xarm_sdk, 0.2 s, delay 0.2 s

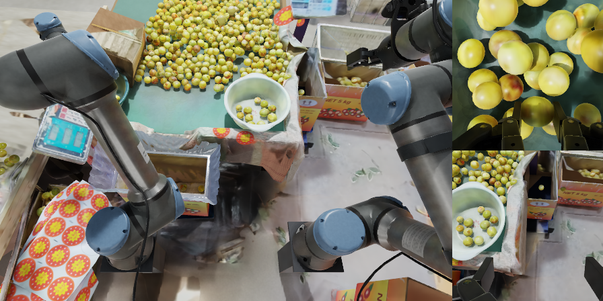R 374 -368 835, 52 1 -86, 0 -100 0, 88. L 633 586 462, 1 1 -100, -82 57 0, 33. Camera -172 15 1333, 50 -2 -87, 0 -100 2
right.set_servo_cartesian([373.9, -367.8, 834.7, -179.8, -31.0, 0.2])
right.set_gripper_position(850)
left.set_servo_cartesian([633.4, 586.2, 461.9, -179.9, 0.9, -124.9])
left.set_gripper_position(321)

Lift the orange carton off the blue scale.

left.set_servo_cartesian([633.6, 586.3, 459.9, -180.3, 0.5, -124.9])
left.set_gripper_position(423)
